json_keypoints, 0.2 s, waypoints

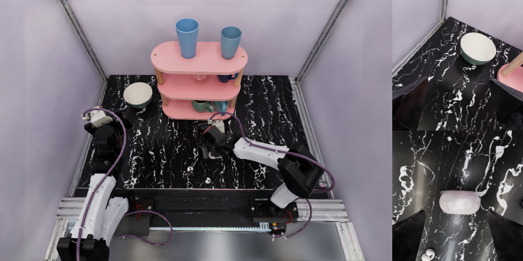R 250 -66 62, 52 13 -84, 21 -98 -2, 87. L 299 358 254, 92 37 -13, 39 -90 22, 87. Camera -167 14 973, 50 1 -87, 1 -100 -1
{"right": {"points": [187.1, -81.4, 162.5, 238.8, -13.7, 62.5, 261.4, -118.1, 60.6]}, "left": {"points": [188.4, 313.6, 269.5, 319.6, 309.8, 265.4, 278.2, 405.4, 242.1]}}

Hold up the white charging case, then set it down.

{"right": {"points": [188.9, -82.6, 159.9, 243.5, -16.6, 60.3, 266.0, -121.0, 60.7]}, "left": {"points": [188.4, 313.6, 269.5, 319.6, 309.8, 265.5, 278.2, 405.4, 242.2]}}
